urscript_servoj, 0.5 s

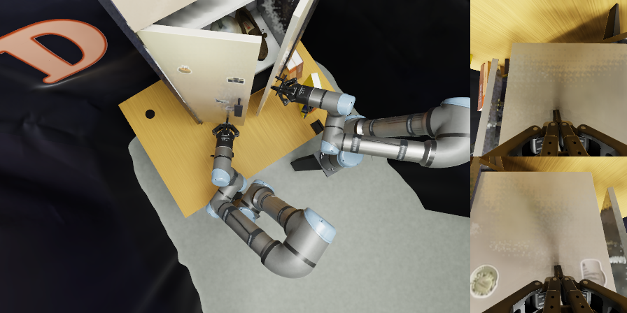R joints -44 -66 -142 2 80 184, 449 -112 353, 75 51 -43, -56 83 0, 1. L joints -65 -68 -152 -3 39 -144, 446 138 276, 74 -51 -43, 57 82 0, 0. Camera 204 233 1288, 7 -4 -100, -50 -87 0
servoj([-0.7721, -1.1516, -2.4729, 0.0350, 1.3895, 3.2174]) # right
rq_move(253) # right
servoj([-1.1358, -1.1867, -2.6474, -0.0567, 0.6775, -2.5214]) # left
rq_move(255) # left

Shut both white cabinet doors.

servoj([-0.7063, -1.2611, -2.4087, 0.0634, 1.2353, 3.2960]) # right
rq_move(255) # right
servoj([-1.3470, -1.3854, -2.5743, 0.2675, 0.9318, -2.7959]) # left
